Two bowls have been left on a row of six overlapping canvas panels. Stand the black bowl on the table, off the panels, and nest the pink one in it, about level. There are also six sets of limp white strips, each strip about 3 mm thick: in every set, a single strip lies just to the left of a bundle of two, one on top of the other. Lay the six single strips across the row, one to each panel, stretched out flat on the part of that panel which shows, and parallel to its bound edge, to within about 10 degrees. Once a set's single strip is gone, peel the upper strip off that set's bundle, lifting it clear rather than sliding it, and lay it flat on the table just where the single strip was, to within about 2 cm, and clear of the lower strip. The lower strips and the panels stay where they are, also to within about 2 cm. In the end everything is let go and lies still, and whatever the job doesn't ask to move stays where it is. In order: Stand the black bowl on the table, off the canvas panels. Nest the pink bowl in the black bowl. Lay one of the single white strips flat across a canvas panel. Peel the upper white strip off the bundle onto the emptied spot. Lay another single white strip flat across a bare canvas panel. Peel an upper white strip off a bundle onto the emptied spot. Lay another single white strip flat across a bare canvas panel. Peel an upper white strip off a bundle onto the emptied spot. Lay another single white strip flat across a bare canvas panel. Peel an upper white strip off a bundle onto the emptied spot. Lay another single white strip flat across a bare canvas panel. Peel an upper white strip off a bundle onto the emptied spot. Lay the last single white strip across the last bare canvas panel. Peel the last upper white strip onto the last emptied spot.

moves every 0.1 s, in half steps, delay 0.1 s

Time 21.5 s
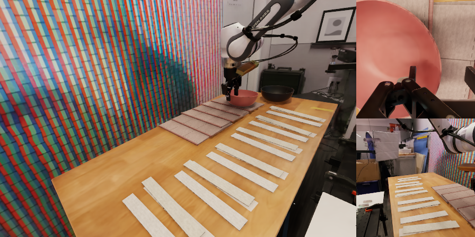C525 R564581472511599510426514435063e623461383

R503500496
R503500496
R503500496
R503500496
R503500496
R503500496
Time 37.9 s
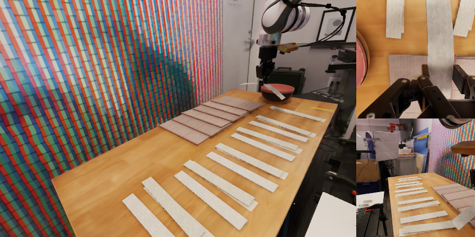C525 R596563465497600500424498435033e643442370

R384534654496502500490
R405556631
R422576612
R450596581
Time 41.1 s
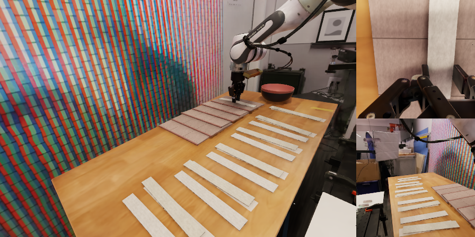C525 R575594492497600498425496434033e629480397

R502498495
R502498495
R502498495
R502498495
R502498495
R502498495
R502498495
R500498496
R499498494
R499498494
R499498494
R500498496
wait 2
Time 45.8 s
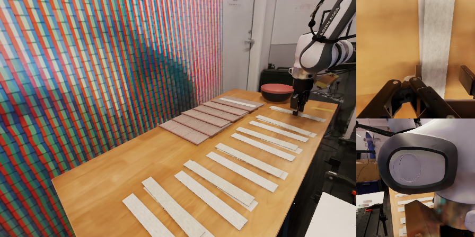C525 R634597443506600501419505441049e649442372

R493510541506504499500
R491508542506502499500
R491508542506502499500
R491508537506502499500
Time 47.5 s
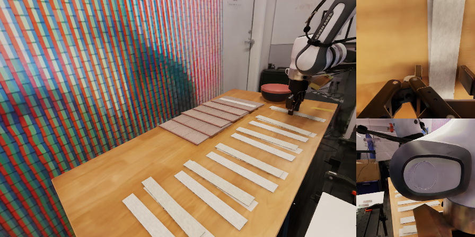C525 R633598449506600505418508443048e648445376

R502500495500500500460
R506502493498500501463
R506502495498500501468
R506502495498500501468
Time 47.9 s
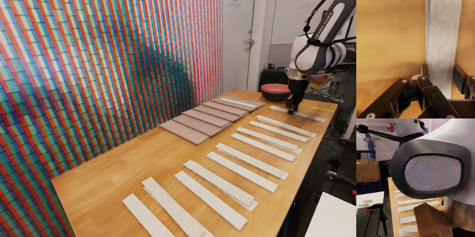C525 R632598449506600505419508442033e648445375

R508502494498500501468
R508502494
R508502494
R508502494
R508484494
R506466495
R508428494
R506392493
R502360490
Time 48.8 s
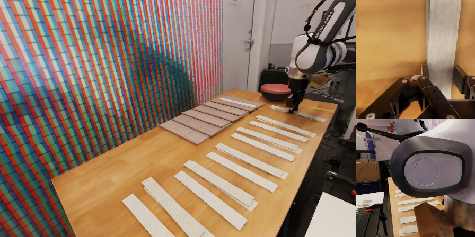C525 R633594450507600505418508443033e648443372

R499342485
R485348463
R473360442496494502490
R454416416496492502490
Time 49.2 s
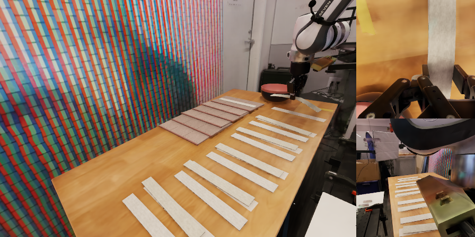C525 R631575451507600506418509444033e650436361

R441466397496490502490
R450524408496492502490
R465562426496494502490
R484574457
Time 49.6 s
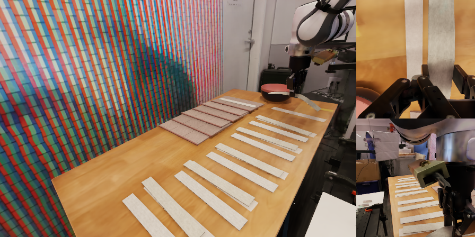C525 R623574439507600504420508440033e649433354

R495578480
R499572494
R500564500
R499554503
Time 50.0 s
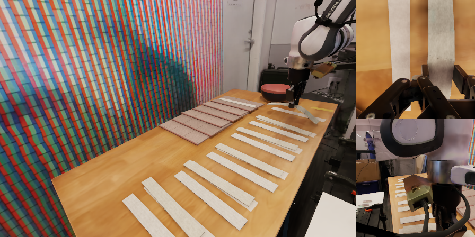C525 R623586436507600504421507440033e648436360

R498544505
R496534506
R495528509
R495522509
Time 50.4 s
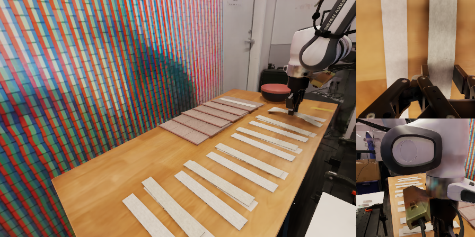C525 R623593436506600503421507440033e647439366

R495520509
R495516509
R495514509
R497510508
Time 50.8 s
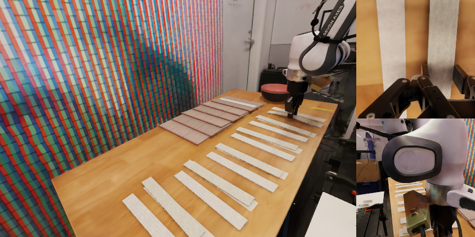C525 R623597436506600503421507440033e646441369

R498508510
R498506510
R497504508
R497502508
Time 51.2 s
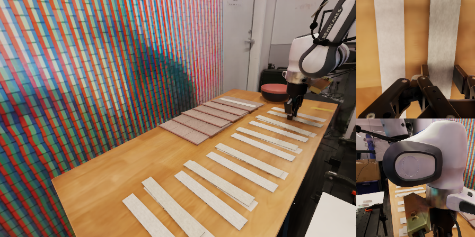C525 R623598436506600504421507440033e645442370

R497502508
R497502508
R497502508
R496502506
R498502505
R498502505
R497502504
hold
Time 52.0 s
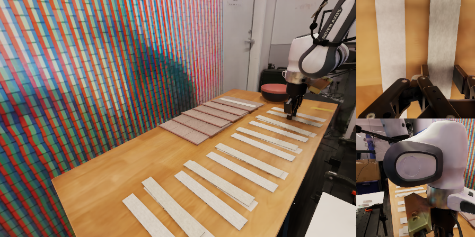C525 R623598437506600504421508440033e645442370

hold
hold
hold
R500500500500498500517
R500500500500498500517
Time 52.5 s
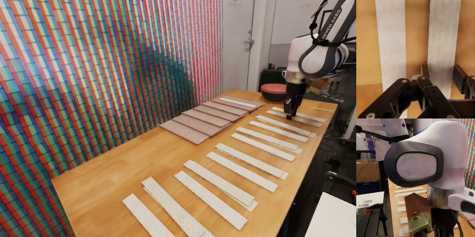C525 R623598437506600504421508440033e645442371

R500480500500498500517
R500460500500500500510
R485424487
R473388471498498501500
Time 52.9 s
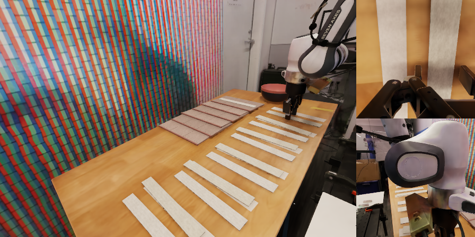C525 R623597438506600505421508439050e645442370

R436396430
R410416397496496502500
R402448376495498503500
R406470370495500503500
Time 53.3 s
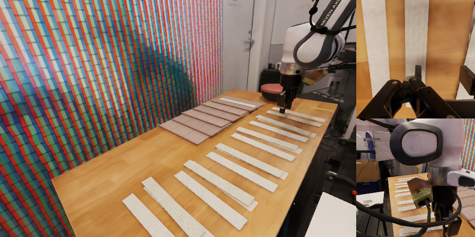C525 R611588433504600505421507439050e644437362

R424480385494500501500
R440484405494502501500
R459494426
R470506441496502502500
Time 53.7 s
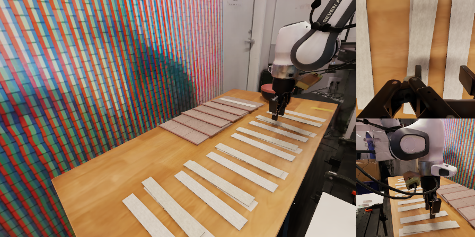C525 R595588417503600502422503438050e641436357

R486516456
R494528468
R500532480
R505534487
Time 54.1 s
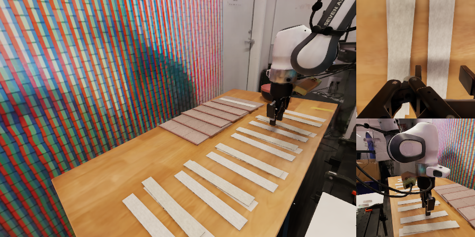C525 R592592412502600501422502438050e639437358

R507528492
R507522497
R504516498
R503510501
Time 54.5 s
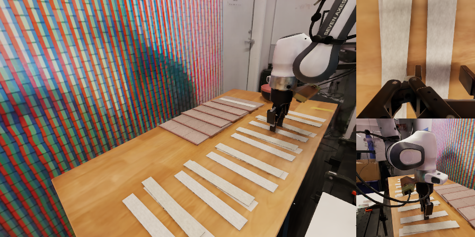C525 R593597411502600501421502438050e637439362

R503506501
R503504501
R503502501
R503502501
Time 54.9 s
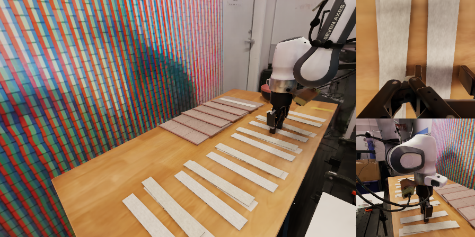C525 R593599411502600501422502438050e636440364

hold
hold
hold
hold
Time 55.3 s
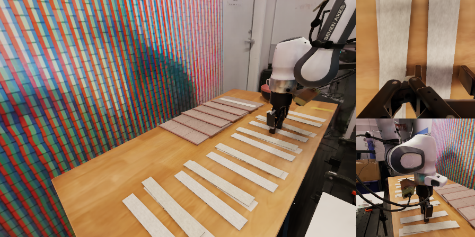C525 R593599411502600501422502438050e636440364

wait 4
R503500501500500500460
R503500501500500500460
R504500500499500498460
R510498498499502498463
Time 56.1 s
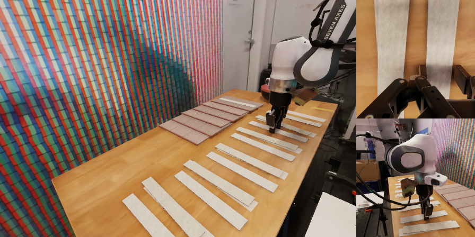C525 R591598411501600502422502437033e636440363

R514494496497502499468e502502504
R514494496497502499468
R514494496497502499468e502502504
R514494496e502502504
R514494496e502502504
R514494496e502502504
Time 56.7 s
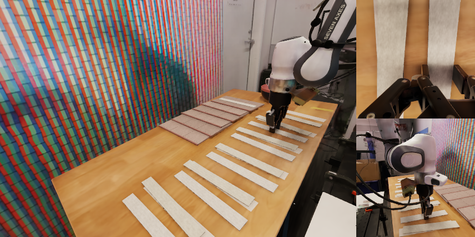C525 R592598411501600502422502438033e636440363

R510494493e501502502
R505494491e498502501
R505494491e496502500
R505494491e496502500
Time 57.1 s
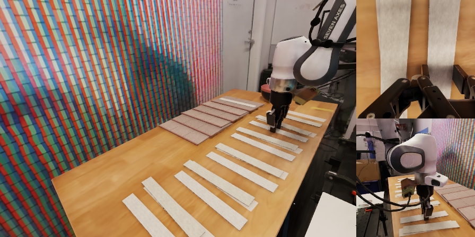C525 R592598412501600501421502439033e636440364

R504494494e496502500
R503494496e494502501
R502494499e495504503
R499494503e494504505
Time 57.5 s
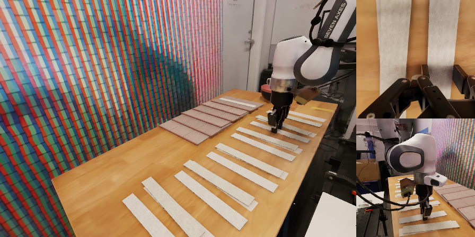C525 R593598410502600500422502438033e637440363

R497494504e494504505
R496494506e494506505
R497496504e493506508
Re493508508
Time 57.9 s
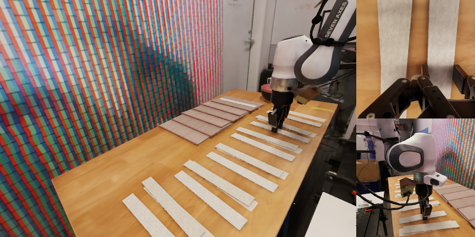C525 R593597410502600501422502438033e637439363

Re492508511
Re492508511
Re492508511
R498482501
R498464501
R500424500
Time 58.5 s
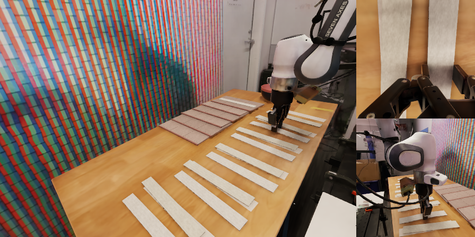C525 R593597410502600501422502438033e637438361

R504390503
R501356513
R497334521
R472362562
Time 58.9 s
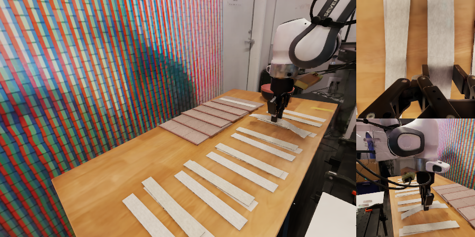C525 R591580412502600500421501438033e641433350

R444398601
R420450637499498503490
R408490658495498504490
R402520672493496503490
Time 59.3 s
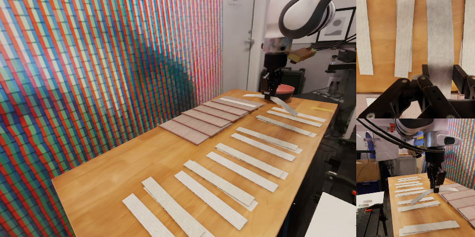C525 R585564422501600503422503438033e643431344

R397536681491496504490
R395540686491496504490
R395540691491498504490
R400540684492498502490
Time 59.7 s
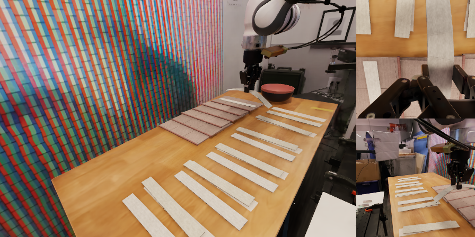C525 R571563443498600501423499436033e638439362

R405542675494498501490
R419564648
R433586626496498500490
R457606593
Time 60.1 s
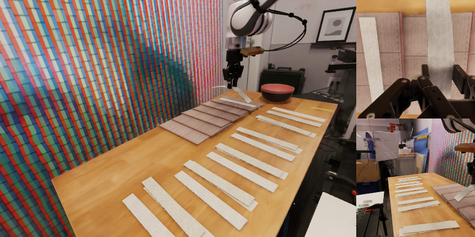C525 R557565465496600497424495436033e631454380

R475614569
R490610549
R497600537
R500586533
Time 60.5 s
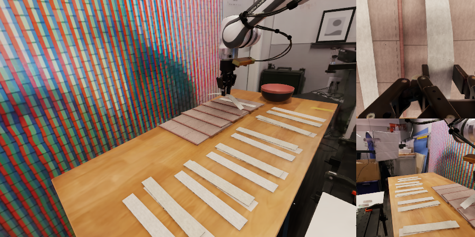C525 R554576469496600494424493436033e627464387

R502576532505500497490
R501568530506500499490
R503566530506500499490
R503562530506500499490e479538512
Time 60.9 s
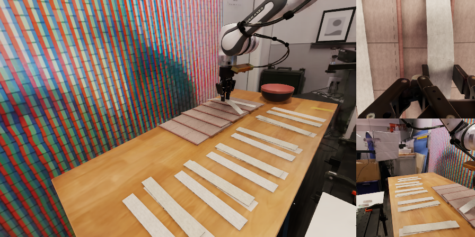C525 R554583470496600494424493436033e626468389

R505558529507500497490e479538512
R503554525505500497490
R499552522
R500548524
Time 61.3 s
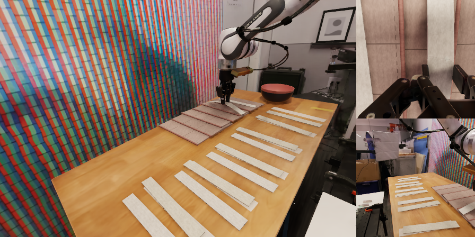C525 R554586470497600495424494435033e624470390

R503548525
R503546525
R503546525
R502542523
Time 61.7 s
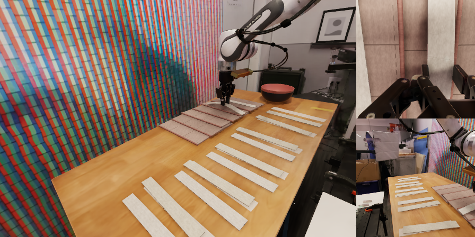C525 R554588471497600494424494435033e624471390

R502540523
R502536523
R502536523
R504536522
R504536522
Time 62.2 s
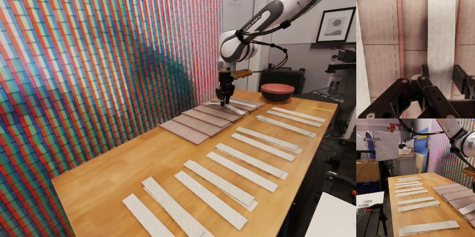C525 R554589471496600495424494435033e624472390

R502532519
R502524514
R500510509
R500500504
